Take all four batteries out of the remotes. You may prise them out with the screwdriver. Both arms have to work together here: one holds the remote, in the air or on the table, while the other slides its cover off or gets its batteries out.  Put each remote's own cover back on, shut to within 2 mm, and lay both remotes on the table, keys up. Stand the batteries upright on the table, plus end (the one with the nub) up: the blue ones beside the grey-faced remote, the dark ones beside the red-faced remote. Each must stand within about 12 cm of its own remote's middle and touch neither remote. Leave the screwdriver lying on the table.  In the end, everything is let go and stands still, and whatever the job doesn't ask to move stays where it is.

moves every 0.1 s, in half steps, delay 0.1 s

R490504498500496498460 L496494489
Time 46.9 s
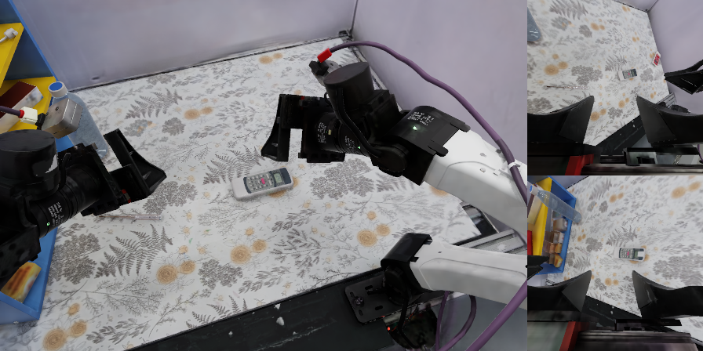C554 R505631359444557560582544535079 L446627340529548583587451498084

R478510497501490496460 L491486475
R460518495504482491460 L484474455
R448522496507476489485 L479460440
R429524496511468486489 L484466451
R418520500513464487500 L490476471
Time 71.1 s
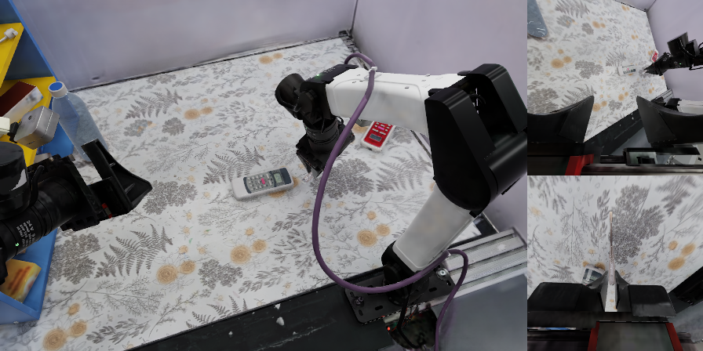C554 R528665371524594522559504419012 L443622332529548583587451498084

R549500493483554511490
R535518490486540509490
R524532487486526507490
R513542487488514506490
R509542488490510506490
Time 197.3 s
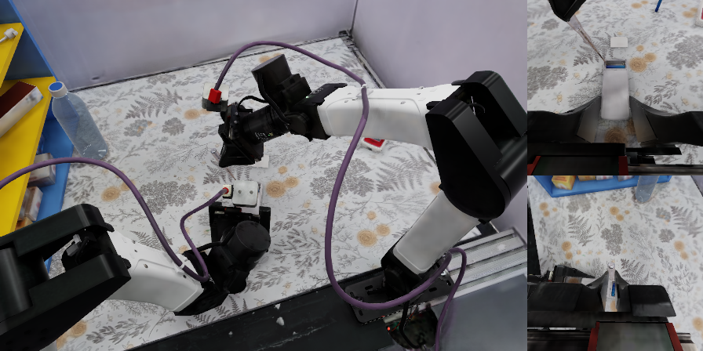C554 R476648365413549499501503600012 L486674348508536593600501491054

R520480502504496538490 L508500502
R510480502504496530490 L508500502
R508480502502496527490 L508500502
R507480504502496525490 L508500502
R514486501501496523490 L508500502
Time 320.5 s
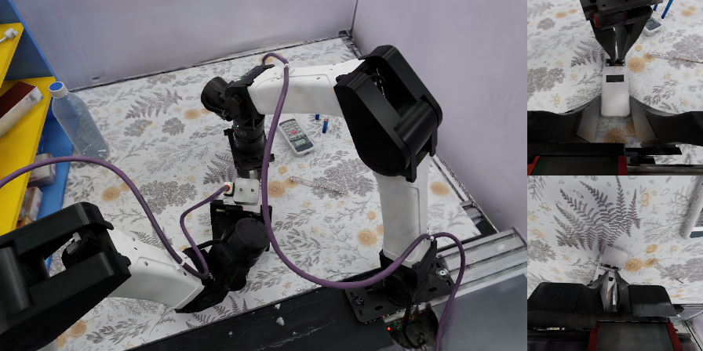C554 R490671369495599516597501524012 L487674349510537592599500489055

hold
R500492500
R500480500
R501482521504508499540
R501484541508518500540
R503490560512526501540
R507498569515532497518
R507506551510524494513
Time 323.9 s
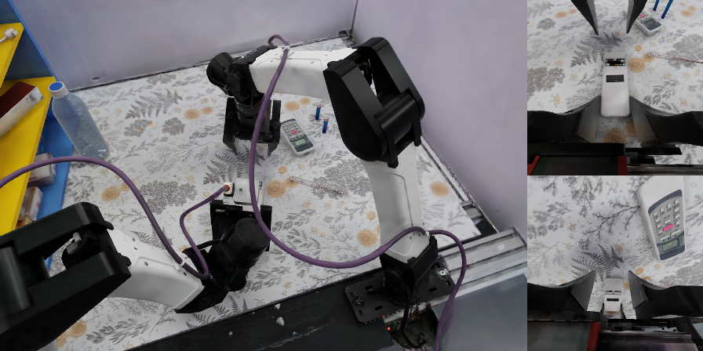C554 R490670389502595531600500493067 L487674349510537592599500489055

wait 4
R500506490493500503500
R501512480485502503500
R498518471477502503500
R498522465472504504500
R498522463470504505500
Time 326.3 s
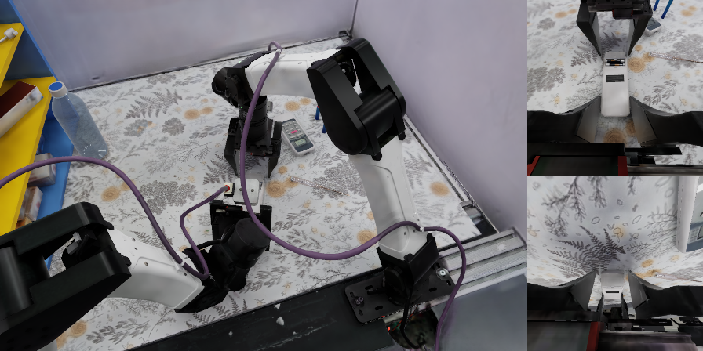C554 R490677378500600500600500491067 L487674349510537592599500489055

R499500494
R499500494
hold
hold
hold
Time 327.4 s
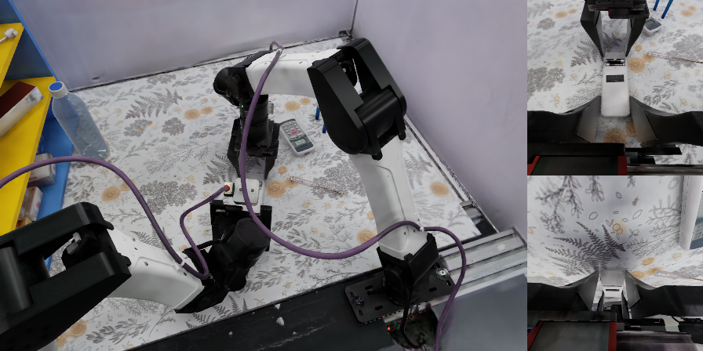C554 R490677377499600498599500490050 L487674349510537592599500489055

R500500500500500500488
R500500500500500500492
R500500502500500500493
R500502500500500500494
R500500502500500500494
R500500502500500500504
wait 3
R500498502
R500494502
R500484502
R500474502
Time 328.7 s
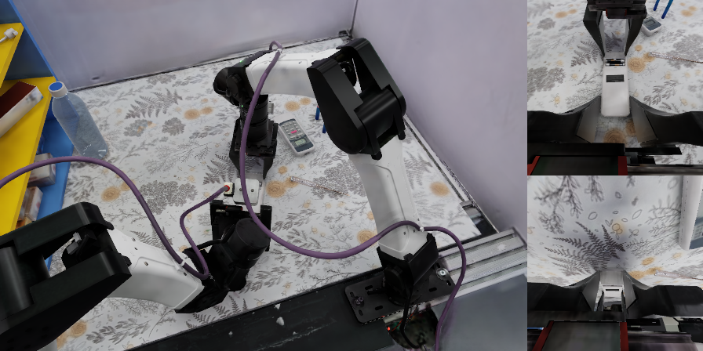C554 R490677377500600497599500490046 L487674349510537592599500489055

R502464502
R502460500
R506462512517500498500
R509466525531500497500
R511466540548500495500
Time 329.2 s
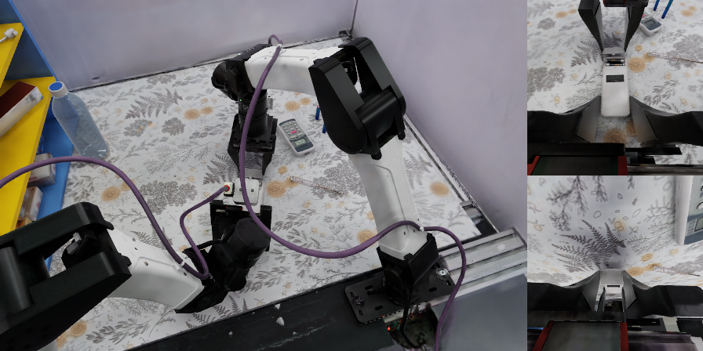C554 R491674379501600501599499489046 L487674349510537592599500489055

R512464548559500495500
R505466540550500497500
R501470541548500497500
R501476541546500496500
R506478538546500496500
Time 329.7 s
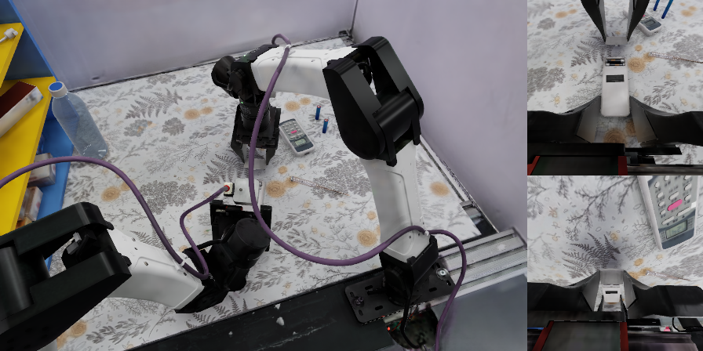C554 R492672385503598522599499489046 L487674349510537592599500489055

R504476530538500496500
R499470531537500498500
R499468533537500500500
R501470531537502498500
R504468530539502499500
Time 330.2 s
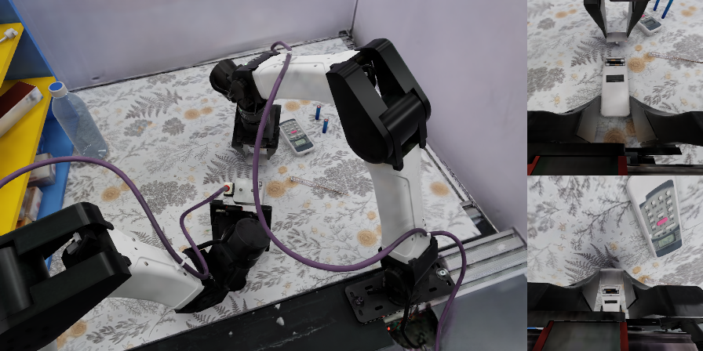C554 R493672388506593535599498489046 L487674349510537592599500489055

R502468529537500500500
R499470520531500501500
R498470518522500501500
R497472514518500500500
R500474510516500500500
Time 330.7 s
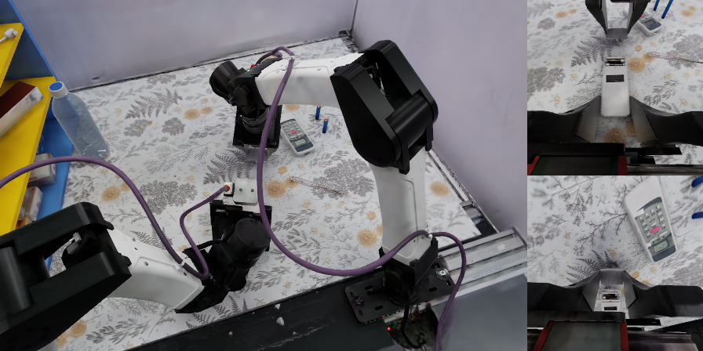C554 R493671391506590543599499488046 L487674349510537592599500489055

R498474508516500500500
R498474508516498502500
R499476506514498501500
R501482504508500500500
R501492504
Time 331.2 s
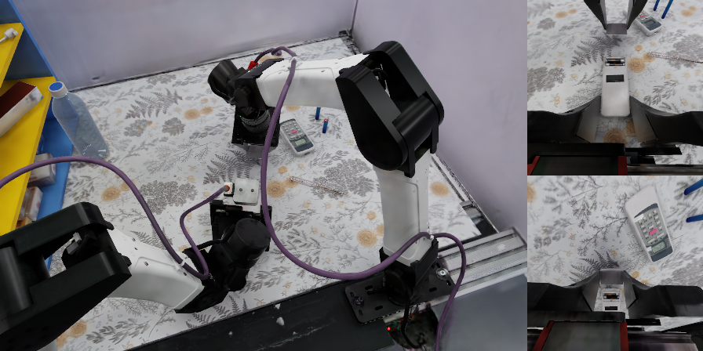C554 R493667392506587550599500488046 L487674349510537592599500489055

R502504500
R502506500
R500506498
R500506498
R498506498
R500506498
R500504498
R500504498
R498504498
R498504498
R498516498
R500528500
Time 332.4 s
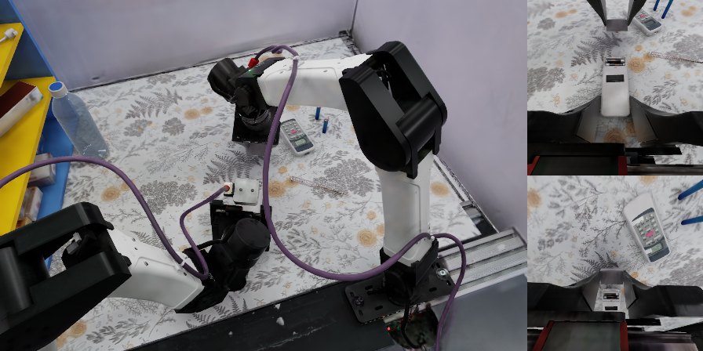C554 R493667392506586550599500488046 L487674349510537592599500489055

R498536500
R498536500
R498536498
R500528498
R500526500
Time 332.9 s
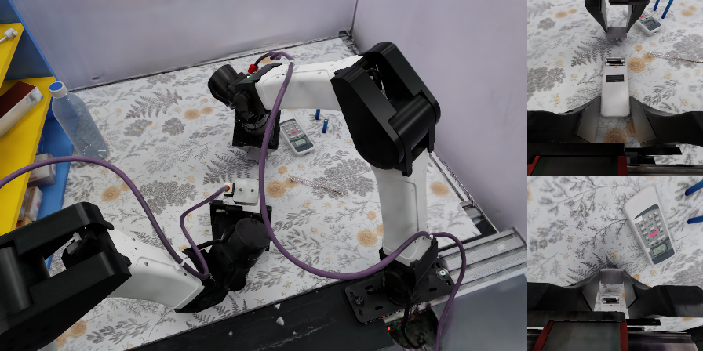C554 R493672392507587549599499488046 L487674349510537592599500489055

R500526500
R500530498
R501532496
R501526496
R500518498
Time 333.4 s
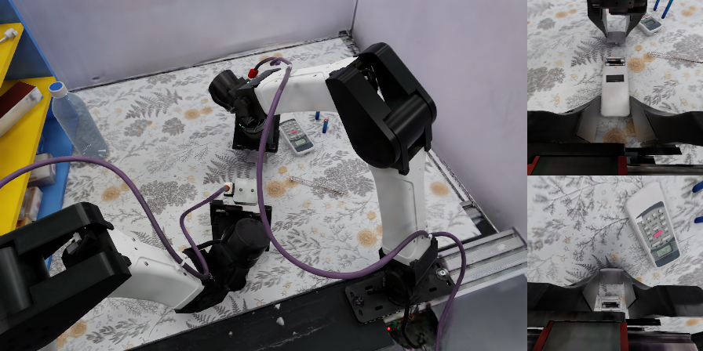C554 R493675392507587549599499488046 L487674349510537592599500489055

R500514498
R500512498
R501512496
R503514495
R503512495
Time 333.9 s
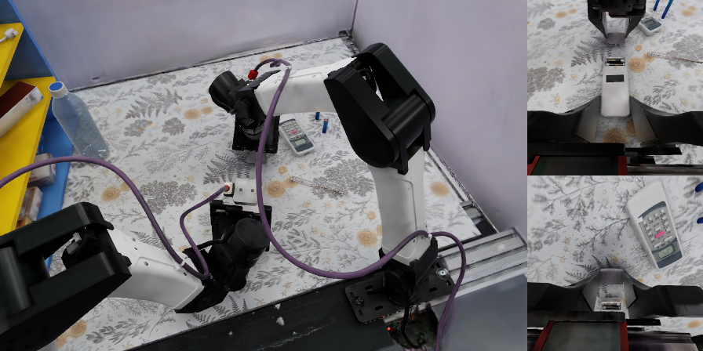C554 R493675392507587550599500488046 L487674349510537592599500489055

R503508497
hold
hold
hold
hold
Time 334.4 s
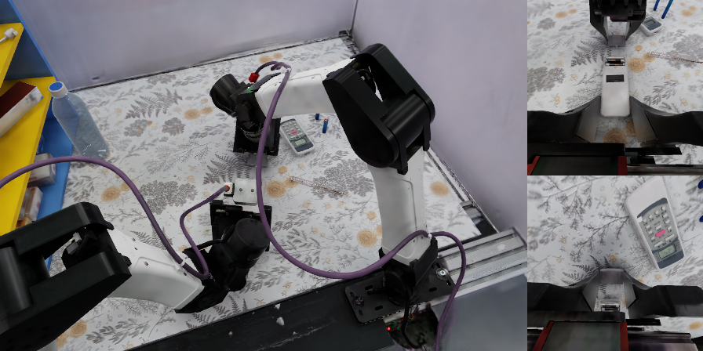C554 R493676392507587550599499488046 L487674349510537592599500489055

hold
R498500498500500502521
R498500498500500502521
R498500500500500500517
hold
hold
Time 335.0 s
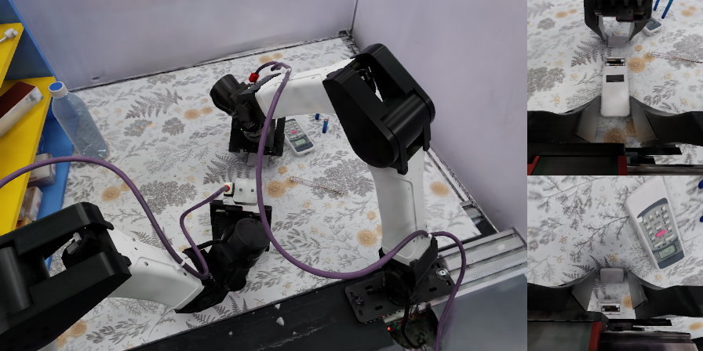C554 R493676392507586550599500488066 L487674349510537592599500489055

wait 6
R500492500
R500484498
R500470498
R500456500
R505434497
R507416495
R510420494498486502500
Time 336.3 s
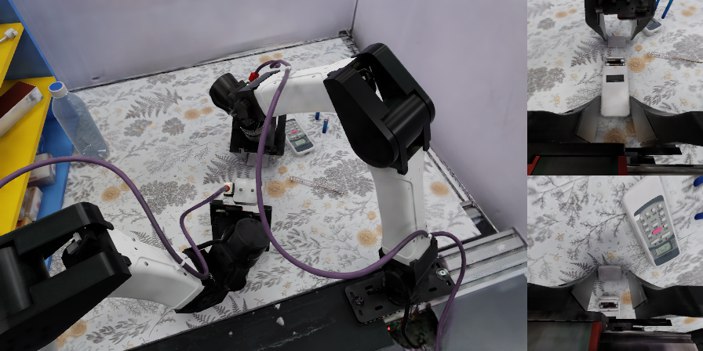C554 R495673390509588547599496488066 L487674349510537592599500489055

R512426492492472498500
R512442492485460494494
R517458489479454491494
R527466488478452489488
R532472487478452489488
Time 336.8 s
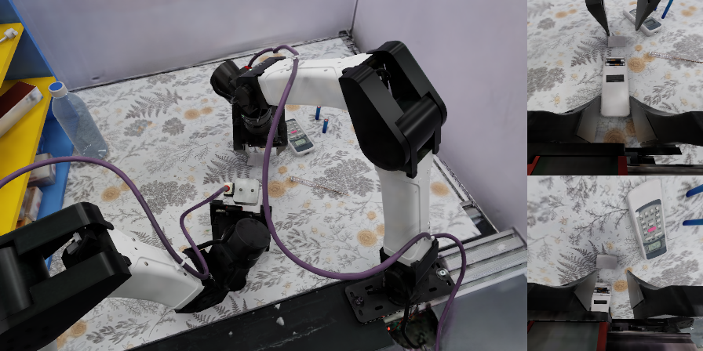C554 R497668387505592539599491508059 L487674349510537592599500489055

R533476483478450489488
R531476482478450489488
R530476484477448491488
R530476486477448491488
R532478485477448491490
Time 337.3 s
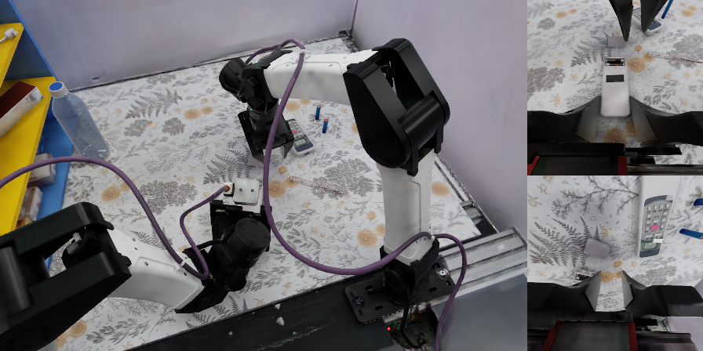C554 R503668382504597525590486540035 L487674349510537592599500489055

R532482485476450488494
R533486483474450488500
R533488483474450488500
R537492480472450487500
R540494478473450486500
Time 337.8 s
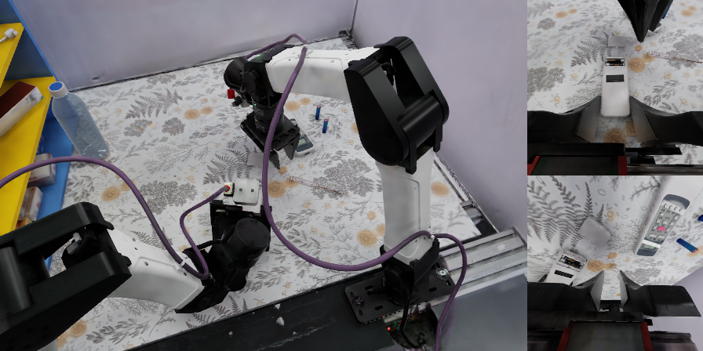C554 R508668379507599512574487566031 L487674349510537592599500489055

R538494478473450486500
R537492480473450486500
R535492481472454487500
R533490483476458488500
R528490484477464491500
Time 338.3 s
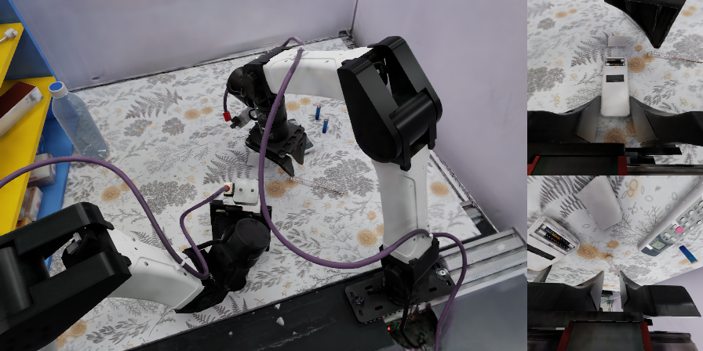C554 R513669375515599501552491585031 L487674349510537592599500489055

R521490488483474494500
R519490488485478494500
R519492488485478494500
R520492486483476494500
R522494485481476494500
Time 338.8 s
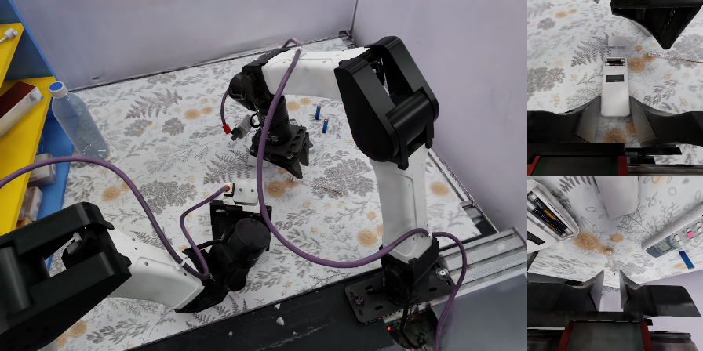C554 R516668374518598497541495591031 L487674349510537592599500489055

R518494486485482494500
R513492489489488495500
R510492490492492498500
R508492492492496498500
R508492492494496499500
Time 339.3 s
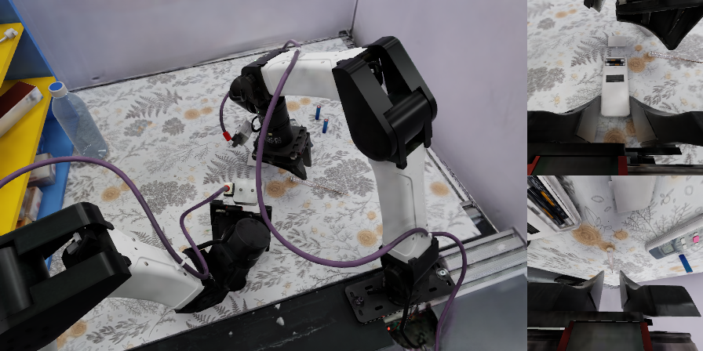C554 R517669373520598494534498594031 L487674349510537592599500489055

R508492492494498499500
R506494493
R503494495
R500496498
hold
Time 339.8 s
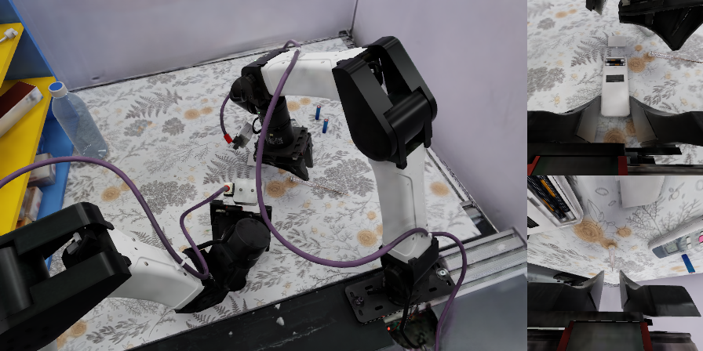C554 R518668372522597492533500594031 L487674349510537592599500489055

R499496504
R499496504
R499498504
R499498504
R499498506
R499498506
R499498504
hold
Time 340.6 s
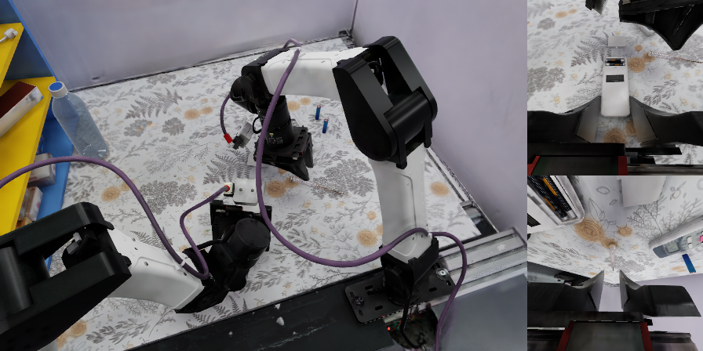C554 R518668372521597492533501594031 L487674349510537592599500489055

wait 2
R500516500
R500528498
R501538496
R506538493
R506540491
R506538493
